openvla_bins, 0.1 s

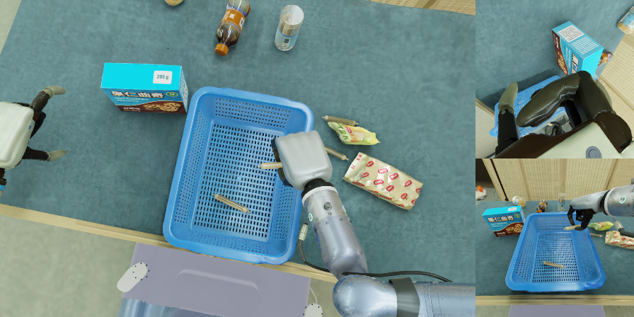R 84 14 687, -53 26 81, -22 -96 17, 10, tips -25 103 103, -47 115 130, -43 83 84, -52 90 63, -65 85 49. L -336 -67 647, 59 -17 79, 15 -94 -31, 106, tips 14 67 141, 28 160 148, 27 82 90, 50 87 92, 55 81 62. Camera 805, 3 -22 -97

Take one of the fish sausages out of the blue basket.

140 128 127 127 127 131 0 128 128 128 128 128 128 128 128 128 128 128 128 128 128 128 128 128 128 128 128 128 255 128 128 128 128 128 128 128 128 128 128 128 128 128 128 128
